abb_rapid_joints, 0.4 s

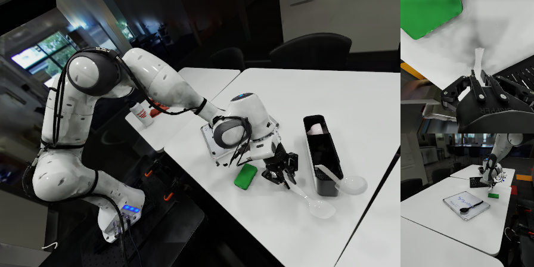R joints -3 55 -37 -108 9 158 72, 460 -468 32, -15 -40 -91, 95 -31 -2, 24. Camera 217 -627 620, 29 72 -63, 65 -63 -42
MoveAbsJ [-3.4,55.2,-37.4,-107.6,8.9,158.3,72.1], vmax, fine, tool0;
g_MoveTo 23.9;

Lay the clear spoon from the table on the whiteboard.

MoveAbsJ [2.9,47.9,-41.8,-112.1,8.0,154.2,72.7], vmax, fine, tool0;
g_MoveTo 0.0;
